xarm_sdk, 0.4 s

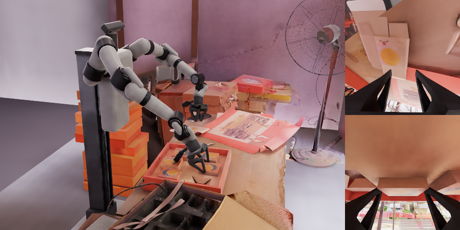R 550 -239 53, 52 4 -85, -7 100 0, 87. L 367 289 60, 11 -29 -95, 36 90 -24, 51. Camera 906 -1661 824, -32 88 -34, 94 34 0
right.set_servo_cartesian([549.7, -238.8, 52.7, -179.9, 31.5, -175.8])
right.set_gripper_position(821)
left.set_servo_cartesian([367.3, 288.6, 60.2, -165.9, 11.6, 161.4])
left.set_gripper_position(481)

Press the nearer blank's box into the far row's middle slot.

right.set_servo_cartesian([550.1, -238.7, 62.4, -179.8, 31.4, -175.7])
right.set_gripper_position(819)
left.set_servo_cartesian([367.2, 288.8, 60.1, -166.0, 11.6, 161.4])
left.set_gripper_position(482)
